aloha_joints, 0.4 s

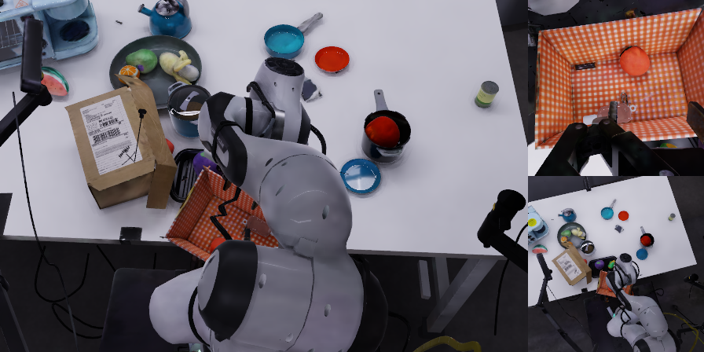R joints 23 -39 -34 -162 -9 115 35, 270 2 181, -21 24 -95, 54 84 9, 69. Camera -352 -80 1293, 52 3 -86, 5 -100 0
[0.402, -0.679, -0.593, -2.835, -0.152, 2.010, 0.605, 0.79]

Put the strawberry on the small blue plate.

[0.474, -0.546, -0.704, -2.954, -0.115, 2.240, 0.476, 0.78]
